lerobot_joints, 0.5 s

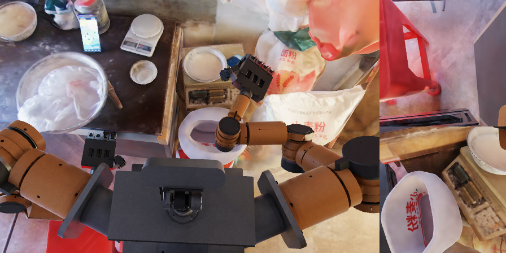R joints 141 -101 19 70 -38 -119 -68, 501 -175 114, 25 48 -84, -49 81 32, 74, tips -94 -69 153, -120 -145 155, -97 -166 153, -37 -90 43, -18 -109 36. L joints -62 -80 -34 82 -74 88 -114, 219 343 -137, 5 -1 -100, 81 59 4, 71, tips -95 69 153, -117 143 155, -92 161 154, -36 90 43, -18 109 35. Camera -153 -10 1214, 35 1 -94, 4 -100 1
{"right_j1.pos": 141.4, "right_j2.pos": -101.2, "right_j3.pos": 19.0, "right_j4.pos": 69.8, "right_j5.pos": -38.3, "right_j6.pos": -119.0, "right_j7.pos": -67.9, "right_grip.pos": 50, "right_thumb_x.pos": -94.4, "right_thumb_y.pos": -68.9, "right_thumb_z.pos": 153.3, "right_index_x.pos": -120.0, "right_index_y.pos": -145.2, "right_index_z.pos": 154.6, "right_middle_x.pos": -96.5, "right_middle_y.pos": -165.8, "right_middle_z.pos": 153.1, "right_ring_x.pos": -37.2, "right_ring_y.pos": -90.3, "right_ring_z.pos": 42.7, "right_little_x.pos": -18.4, "right_little_y.pos": -108.7, "right_little_z.pos": 35.6, "left_j1.pos": -62.2, "left_j2.pos": -79.8, "left_j3.pos": -33.8, "left_j4.pos": 81.8, "left_j5.pos": -73.6, "left_j6.pos": 87.6, "left_j7.pos": -113.9, "left_grip.pos": 47, "left_thumb_x.pos": -94.9, "left_thumb_y.pos": 69.3, "left_thumb_z.pos": 153.1, "left_index_x.pos": -116.9, "left_index_y.pos": 142.7, "left_index_z.pos": 154.8, "left_middle_x.pos": -91.8, "left_middle_y.pos": 161.1, "left_middle_z.pos": 154.2, "left_ring_x.pos": -36.5, "left_ring_y.pos": 90.0, "left_ring_z.pos": 42.8, "left_little_x.pos": -18.3, "left_little_y.pos": 108.8, "left_little_z.pos": 34.8}

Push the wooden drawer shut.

{"right_j1.pos": 141.4, "right_j2.pos": -101.2, "right_j3.pos": 19.0, "right_j4.pos": 69.8, "right_j5.pos": -38.3, "right_j6.pos": -119.0, "right_j7.pos": -67.9, "right_grip.pos": 49, "right_thumb_x.pos": -94.0, "right_thumb_y.pos": -69.3, "right_thumb_z.pos": 152.8, "right_index_x.pos": -120.1, "right_index_y.pos": -145.3, "right_index_z.pos": 154.6, "right_middle_x.pos": -97.0, "right_middle_y.pos": -166.4, "right_middle_z.pos": 153.1, "right_ring_x.pos": -37.0, "right_ring_y.pos": -90.3, "right_ring_z.pos": 43.2, "right_little_x.pos": -18.4, "right_little_y.pos": -108.8, "right_little_z.pos": 36.0, "left_j1.pos": -55.6, "left_j2.pos": -81.5, "left_j3.pos": -29.3, "left_j4.pos": 82.9, "left_j5.pos": -68.0, "left_j6.pos": 94.0, "left_j7.pos": -112.7, "left_grip.pos": 46, "left_thumb_x.pos": -94.2, "left_thumb_y.pos": 68.9, "left_thumb_z.pos": 153.3, "left_index_x.pos": -116.8, "left_index_y.pos": 142.4, "left_index_z.pos": 154.2, "left_middle_x.pos": -92.0, "left_middle_y.pos": 161.0, "left_middle_z.pos": 153.4, "left_ring_x.pos": -36.4, "left_ring_y.pos": 90.2, "left_ring_z.pos": 43.3, "left_little_x.pos": -18.7, "left_little_y.pos": 109.2, "left_little_z.pos": 34.3}
